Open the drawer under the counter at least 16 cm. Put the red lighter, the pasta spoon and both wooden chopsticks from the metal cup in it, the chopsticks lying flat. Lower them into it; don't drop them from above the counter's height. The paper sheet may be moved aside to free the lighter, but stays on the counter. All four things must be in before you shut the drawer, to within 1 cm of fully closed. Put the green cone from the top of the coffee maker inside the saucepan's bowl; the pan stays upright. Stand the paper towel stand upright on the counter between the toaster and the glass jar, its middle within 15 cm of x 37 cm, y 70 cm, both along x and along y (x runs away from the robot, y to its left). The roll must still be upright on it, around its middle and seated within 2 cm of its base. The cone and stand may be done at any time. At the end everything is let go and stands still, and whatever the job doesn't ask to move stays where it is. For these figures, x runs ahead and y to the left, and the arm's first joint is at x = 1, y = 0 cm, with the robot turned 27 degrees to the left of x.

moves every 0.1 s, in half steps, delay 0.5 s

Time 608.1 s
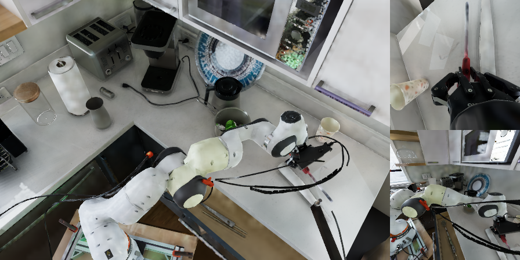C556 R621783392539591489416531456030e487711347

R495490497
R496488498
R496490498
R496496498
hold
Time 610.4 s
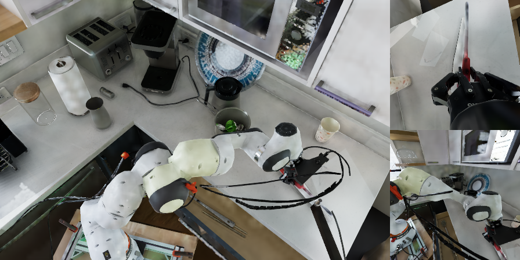C556 R604774368534593488424520438030e473685335

R391532371500480500490
R405548383501484498490
R431574412504490497490
R455592436505494496490
R481600463505498494490
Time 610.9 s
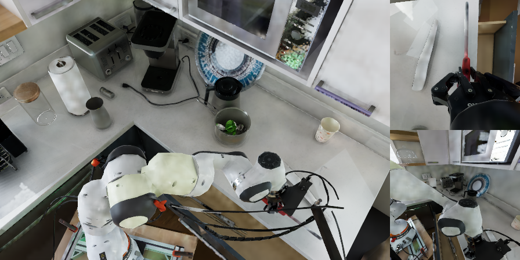C556 R580776340529595489437511423030e456670322

R502602479505500494490
R519604485504502493490
R530608486503504495490
R535610485501504494490
R535610485501506494490
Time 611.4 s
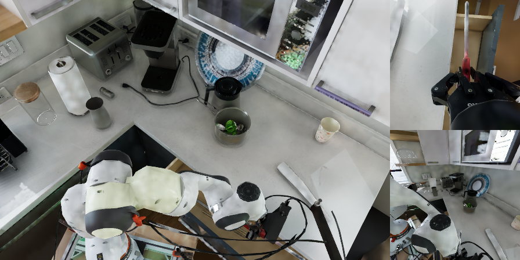C556 R562789321527596491445507417030e447666316

R538610484502506492490
R538610484502506492490
R541602486502508492490
R544594485499508493490
R547572484499510493490
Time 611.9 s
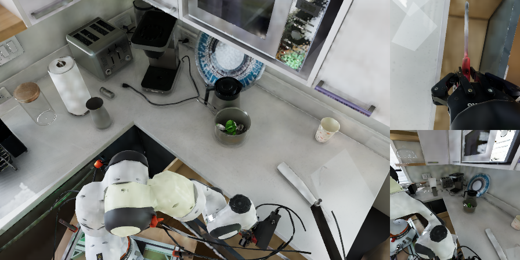C556 R559809321526596492447508416030e458670318

R547554484500508491490
R546532486500508491490
R546516486500508491490
R543506486500508491515
R541502486500508491515
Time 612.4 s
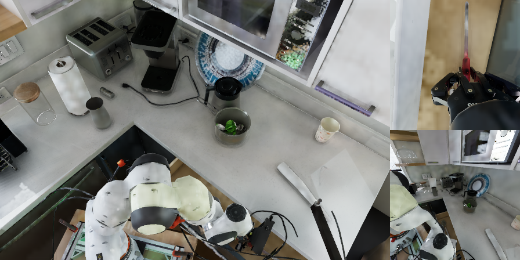C556 R558826321526596494448508415030e470678321

R540504485500508491515
R537504485499508493508
R530506486498508495500
R520508492499504497500
R512506499
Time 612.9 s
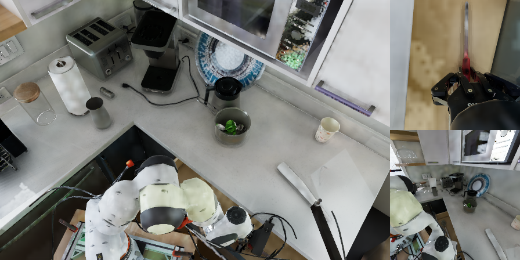C556 R559832321526596493448509415033e475683322

R504504502
hold
R497496501
R497496501
R498496499
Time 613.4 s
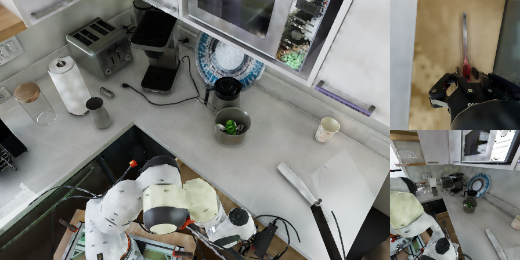C556 R563833319529595492445510417044e477684322

R498496499
R497496501
R497496501
R498496499
R497496501
R497496501
R498496499
R496496500
R496496500
R496498500
R494500499
R494500499
R494500499
R494500499
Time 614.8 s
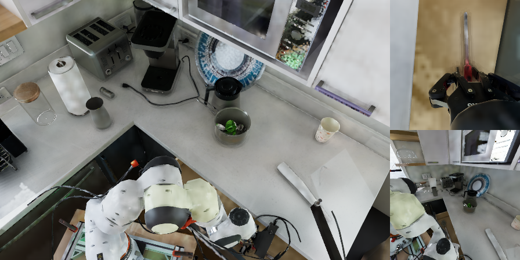C556 R564833319529595492445510417044e478685323

R496500498
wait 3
R498474499
R498448499
R498418499
R498398499
R496388500
R493384501
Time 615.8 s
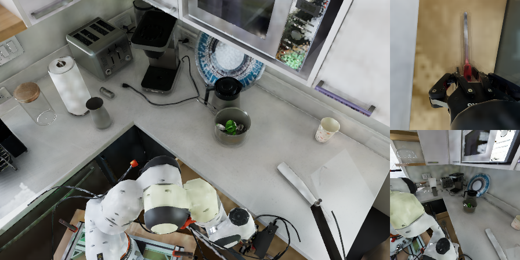C556 R564833319529595492445510417044e477684322

R487370500500500500500
R486358497502502501500
R458378469506528510481
R431404442510552519481
R412446422514574525484
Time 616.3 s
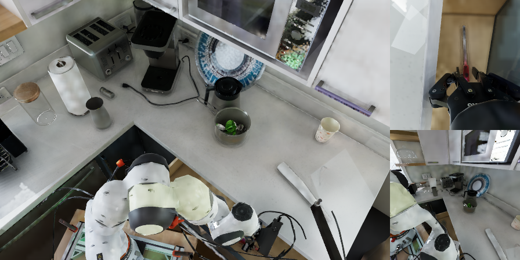C556 R565820319529595492444510418044e469678320

R406476412516586526494
R408496413517592527500
R411504415517594527500
R418512423517596527500
R424516429517598524500
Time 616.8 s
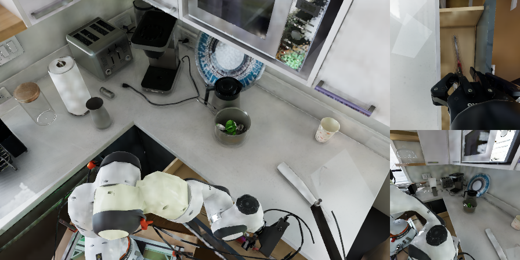C556 R559796313521597489431507428028e450667315

R437536447511600522500
R448554462506602519500
R464586488502602514500
R477616506495602513500
R497622523493590510500
